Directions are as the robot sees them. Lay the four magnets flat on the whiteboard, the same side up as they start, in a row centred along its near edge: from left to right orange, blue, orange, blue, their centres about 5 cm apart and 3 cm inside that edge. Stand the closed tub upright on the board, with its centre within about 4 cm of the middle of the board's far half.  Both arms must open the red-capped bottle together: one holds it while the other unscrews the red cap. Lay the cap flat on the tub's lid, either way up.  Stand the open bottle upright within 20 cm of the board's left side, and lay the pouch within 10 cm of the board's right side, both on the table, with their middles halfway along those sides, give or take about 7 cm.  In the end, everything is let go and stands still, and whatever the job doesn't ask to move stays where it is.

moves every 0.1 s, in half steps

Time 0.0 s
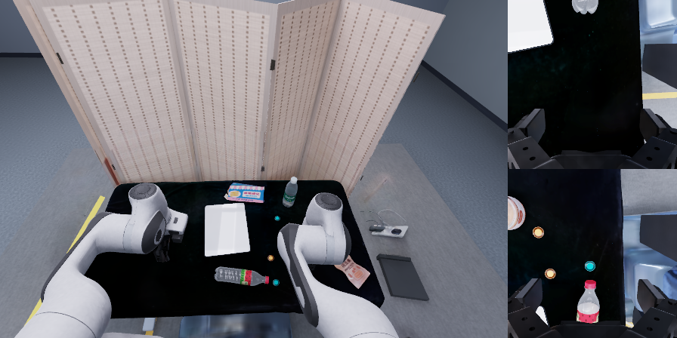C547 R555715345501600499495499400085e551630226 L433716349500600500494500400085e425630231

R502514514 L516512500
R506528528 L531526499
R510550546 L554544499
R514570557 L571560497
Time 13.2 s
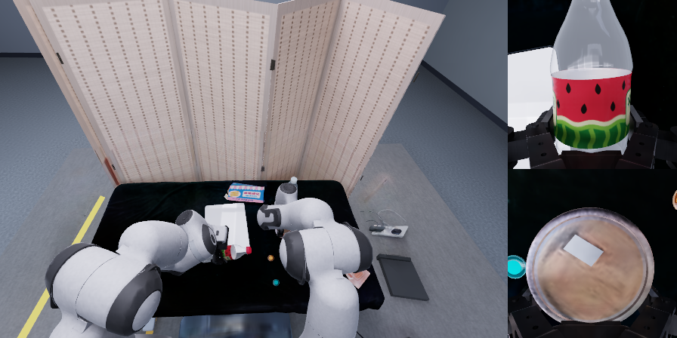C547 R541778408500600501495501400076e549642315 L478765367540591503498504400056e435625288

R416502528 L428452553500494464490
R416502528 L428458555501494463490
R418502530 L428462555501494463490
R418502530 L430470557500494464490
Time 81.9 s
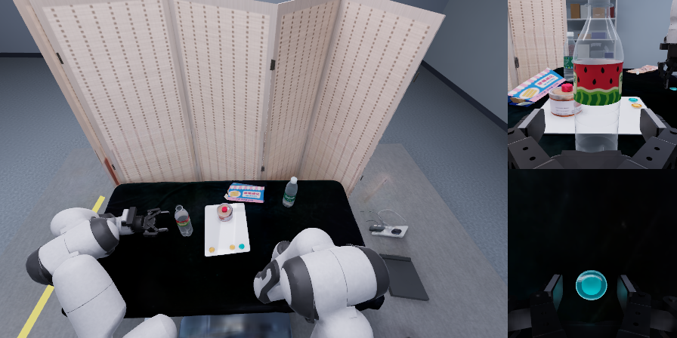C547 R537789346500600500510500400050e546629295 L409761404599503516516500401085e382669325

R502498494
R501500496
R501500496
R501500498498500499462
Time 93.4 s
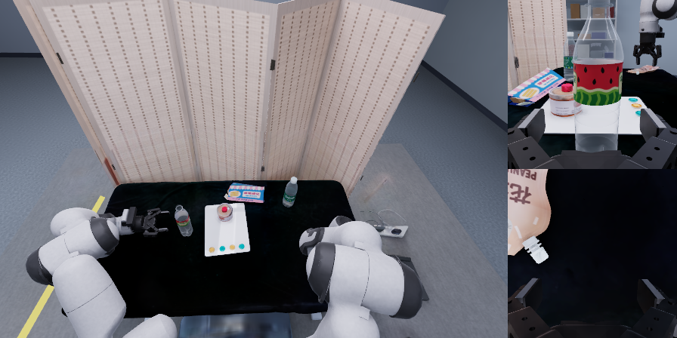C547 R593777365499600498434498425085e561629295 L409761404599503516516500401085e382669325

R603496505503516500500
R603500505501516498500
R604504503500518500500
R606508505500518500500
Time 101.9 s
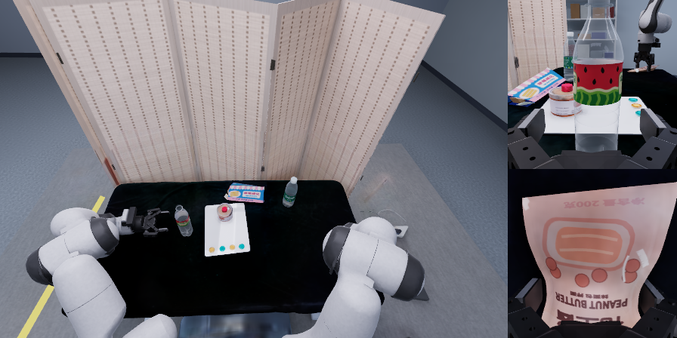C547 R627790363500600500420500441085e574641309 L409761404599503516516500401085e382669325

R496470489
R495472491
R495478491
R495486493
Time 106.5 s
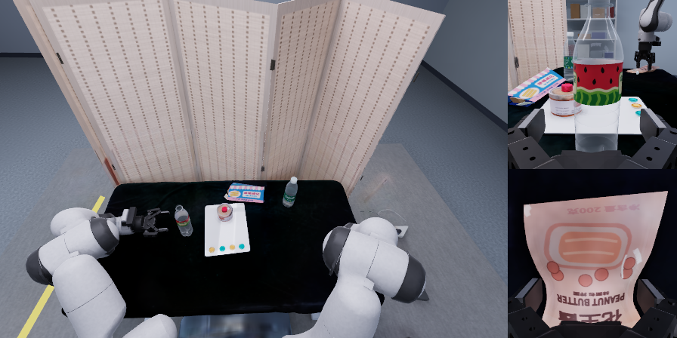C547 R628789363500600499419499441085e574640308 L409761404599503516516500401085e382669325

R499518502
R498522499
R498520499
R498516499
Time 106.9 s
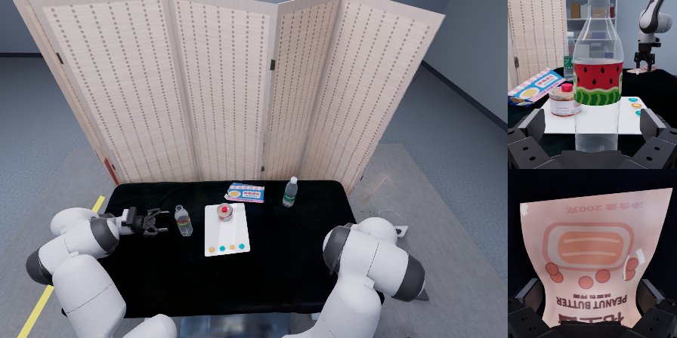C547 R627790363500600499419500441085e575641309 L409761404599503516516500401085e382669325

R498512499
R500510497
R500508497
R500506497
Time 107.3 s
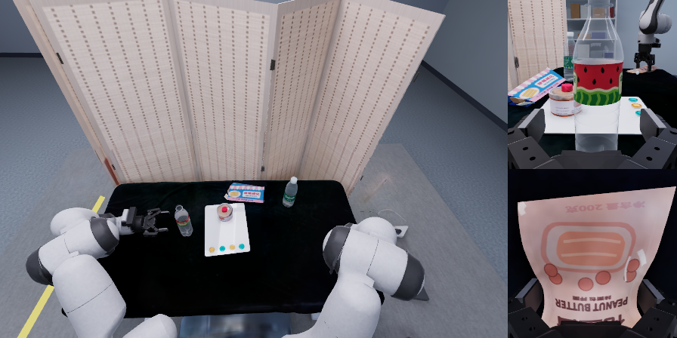C547 R627791363500600499419500441085e575641310 L409761404599503516516500401085e382669325

R500504497
R500504497
hold
hold
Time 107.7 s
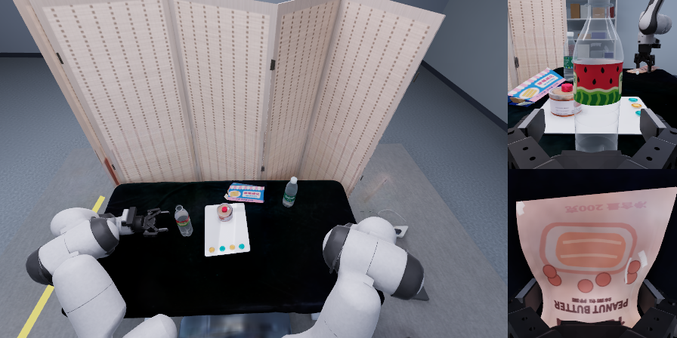C547 R627792363500600499420499441085e575642310 L409761404599503516516500401085e382669325

hold
hold
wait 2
R500496500
R499496502500498500473
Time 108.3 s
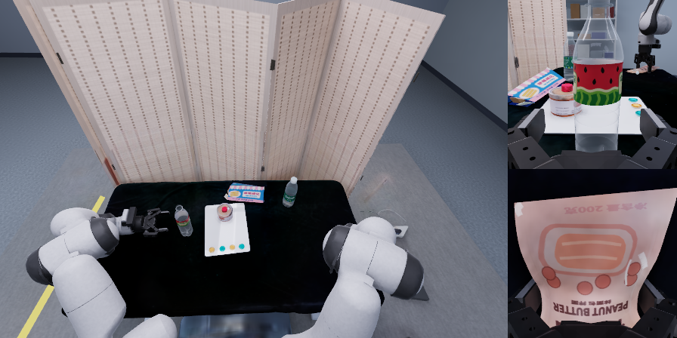C547 R627792363500600499420499441084e575642310 L409761404599503516516500401085e382669325

R499496502500498500473
R499496502500498500475
R497498500500498500481
R499496502500500500481
R499496502500500500481
R499496502
R499496502
R499496502
R499496502
R496476502
R495456503
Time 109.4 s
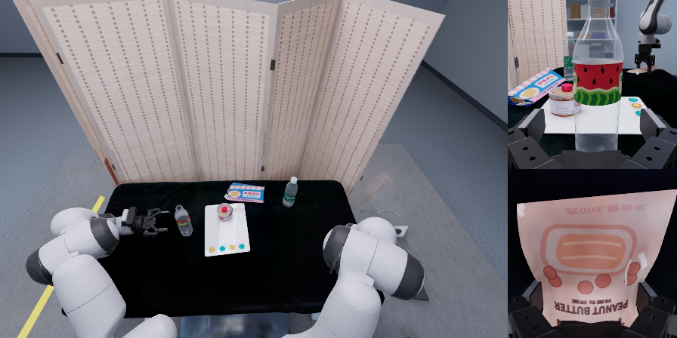C547 R627792363500600499420499440077e575641310 L409761404599503516516500401085e382669325

R477438513
R460424519500504500490
R437434524499508502490
R422450525497510500490
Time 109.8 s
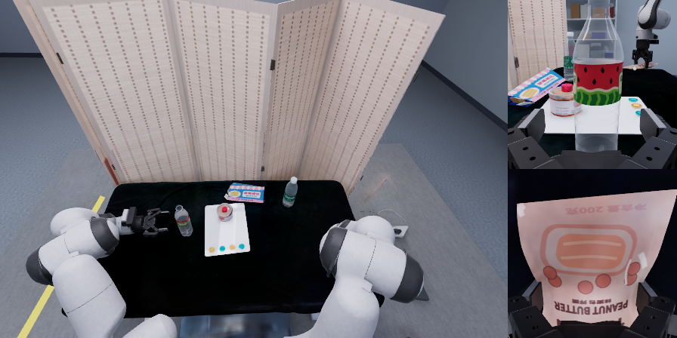C547 R622785368499600501419500441077e571638307 L409761404599503516516500401085e382669325

R413470523496510499490
R413482520496510499490
R415488520496512499490
R420488521497512498490
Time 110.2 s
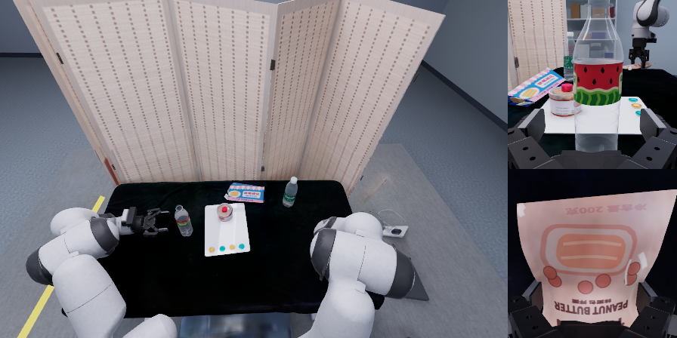C547 R609784374498600500417499444077e565637307 L409761404599503516516500401085e382669325

R423486523497512498490
R422486525497512498490
R422486528497512498490
R421486529497512498490
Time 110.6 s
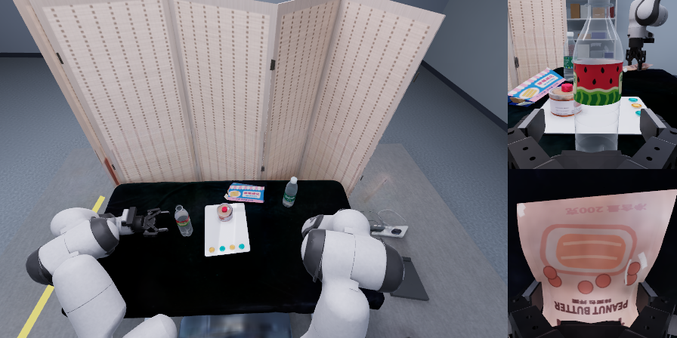C547 R596784379498600500414498449077e560637309 L409761404599503516516500401085e382669325

R421488532497512498490
R422488535497510498490
R423488539497510498490
R425490540497512498490
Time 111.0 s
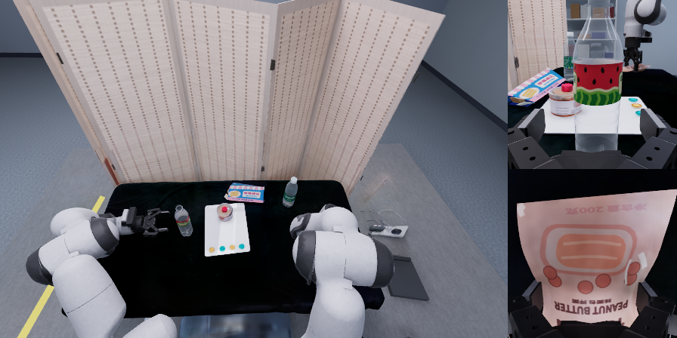C547 R583783385498600500412498452077e556637309 L409761404599503516516500401085e382669325

R427494541497512498490
R427498541497512498490
R428502543495512496490
R428504543495512496490
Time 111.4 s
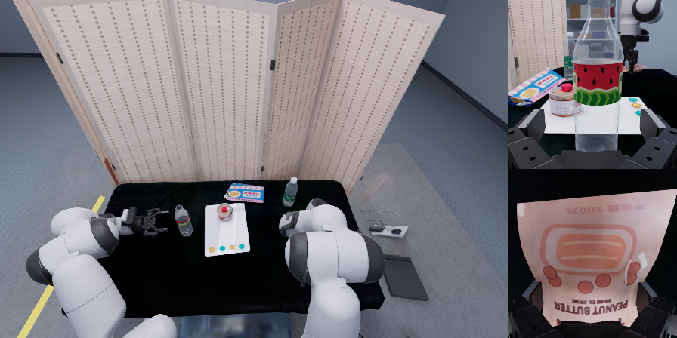C547 R570782391497600501410498457077e551638310 L409761404599503516516500401085e382669325

R428504545495512496490
R428504545497510495490
R428504545497510495490
R428504545497512495490
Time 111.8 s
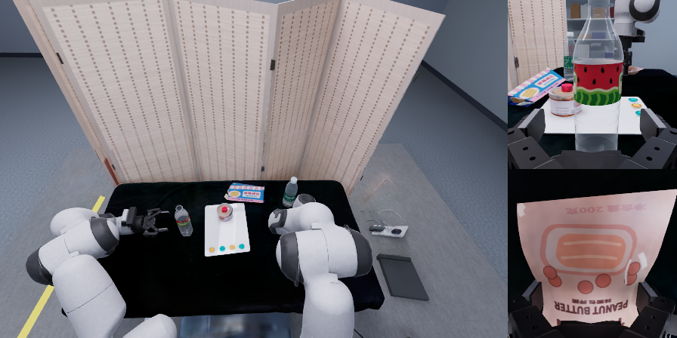C547 R558782397497600501408498461077e546640313 L409761404599503516516500401085e382669325

R428504545497512495490
R430502547497512495490
R429502548497512495490
R430502550497512495490
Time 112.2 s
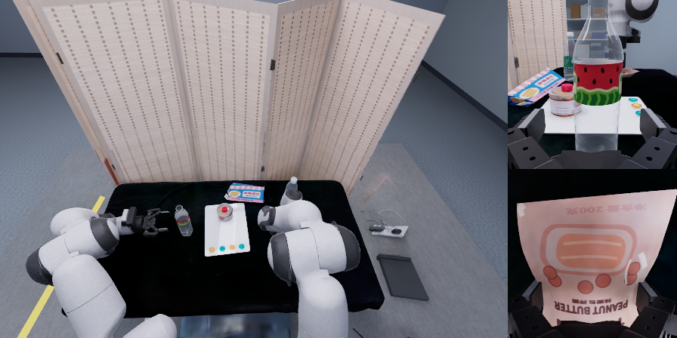C547 R545783403497600501406497465077e541643315 L409761404599503516516500401085e382669325

R430502550497510495490
R430504550497510495490
R430504550497512495490
R437504547497512495490
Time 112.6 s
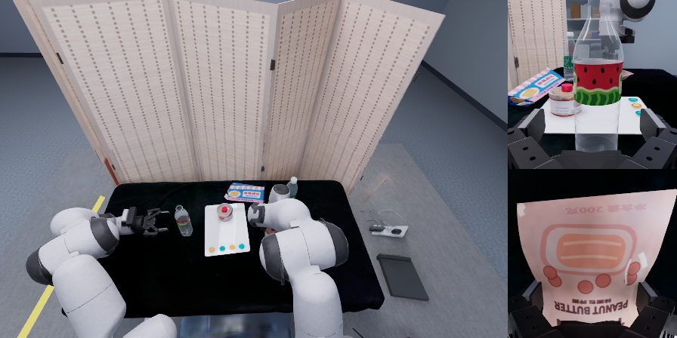C547 R533783410496600500405497469077e537646318 L409761404599503516516500401085e382669325

R453504540497510495490
R467510532498508493490
R476516527498508493490
R483518522498506493490
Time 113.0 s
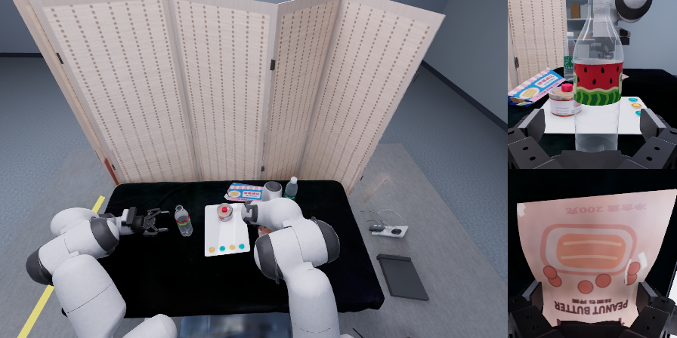C547 R526785414497600500404497472077e533650320 L409761404599503516516500401085e382669325

R485518519497506495490
R490516515497506495490
R496516512497504495490
R500514510499504494490
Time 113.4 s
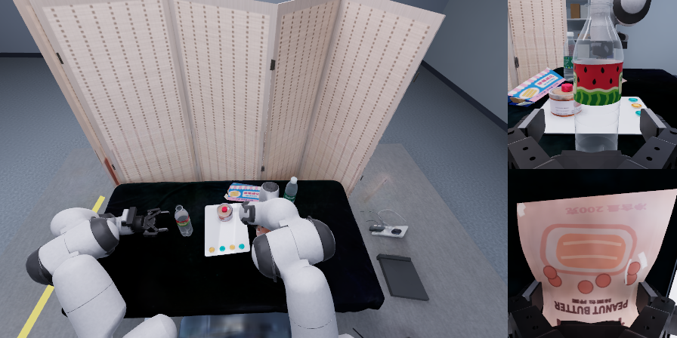C547 R524788415497600500404497473077e532653323 L409761404599503516516500401085e382669325

R501516508499504494490
R501516508499504494490
R500512510
R499506512
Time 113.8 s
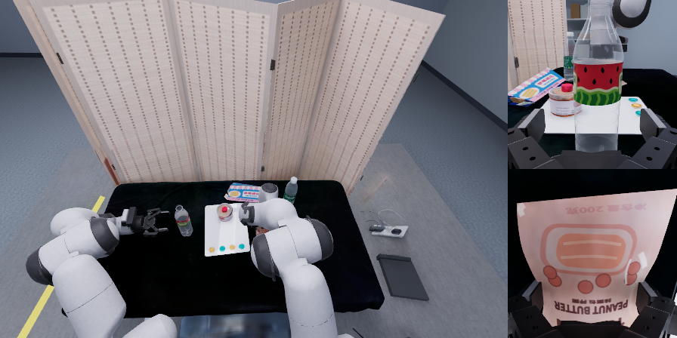C547 R524790415498600499404497473077e532654324 L409761404599503516516500401085e382669325

R500500513
R501498511
R501496511
R503496510
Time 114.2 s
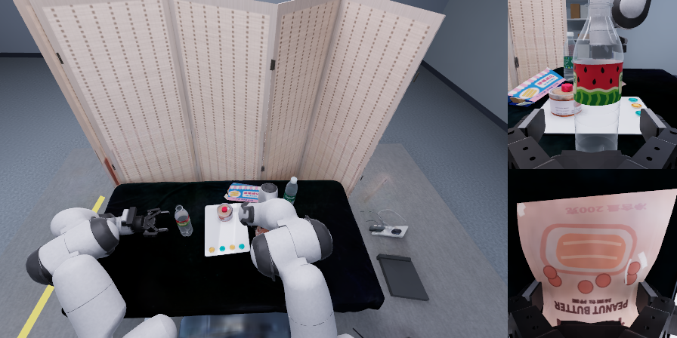C547 R524791415498600499404497473077e531655324 L409761404599503516516500401085e382669325

R504498508
R503500505
R503500502
hold
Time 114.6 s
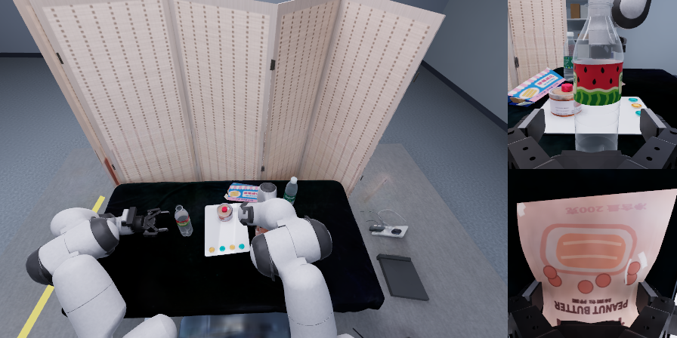C547 R524790416499600499403499474077e531655324 L409761404599503516516500401085e382669325

R504500498
R504498498
R504498498
hold
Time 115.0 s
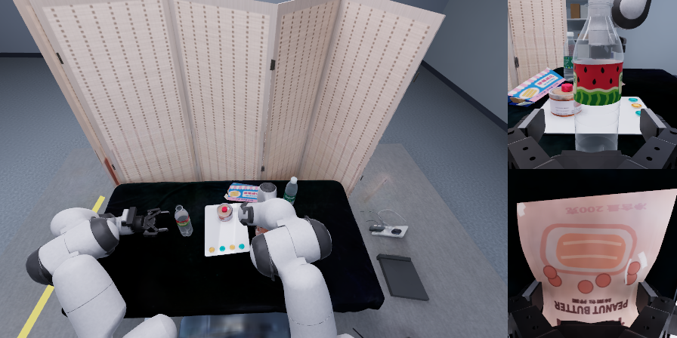C547 R524790416500600500403500474077e531655324 L409761404599503516516500401085e382669325

hold
hold
hold
R500500497499500502514
R500500497499500502508
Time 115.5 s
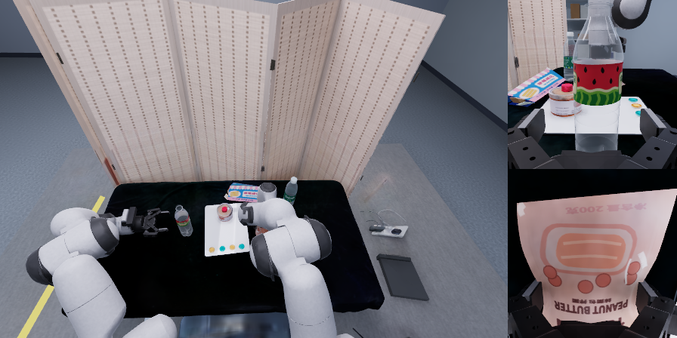C547 R524790416500600499403500474077e531655324 L409761404599503516516500401085e382669325

R500500497499500502508
hold
hold
hold
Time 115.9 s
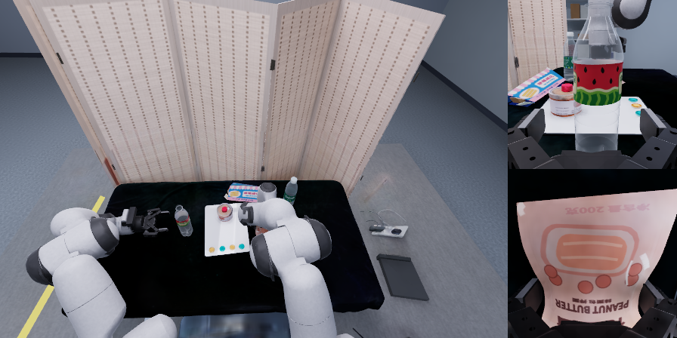C547 R524791416500600499403500474085e531655324 L409761404599503516516500401085e382669325

hold
hold
hold
hold
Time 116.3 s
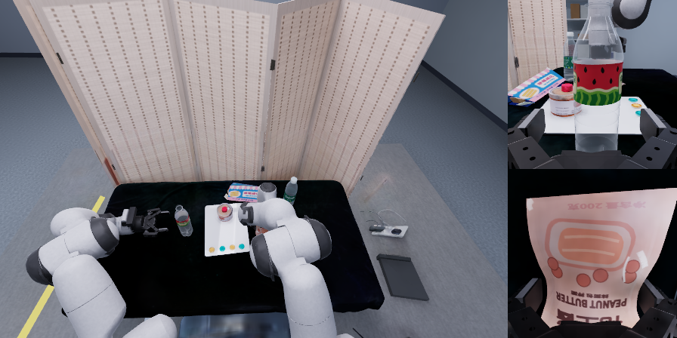C547 R524790416500600499403500474085e531655324 L409761404599503516516500401085e382669325

hold
R500486500
R500476500
R500462500
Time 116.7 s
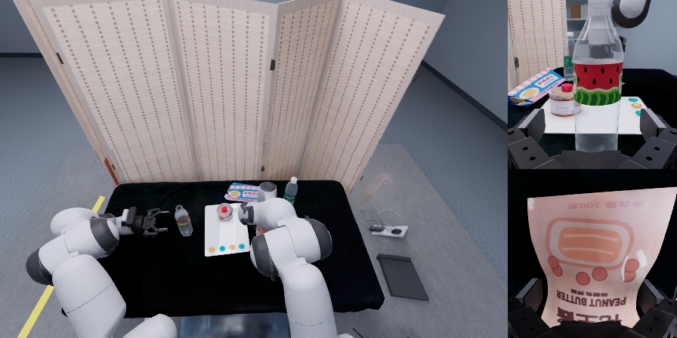C547 R524789416500600499403499474085e531654324 L409761404599503516516500401085e382669325

R498454499
R500436497
R502422494
R503410492
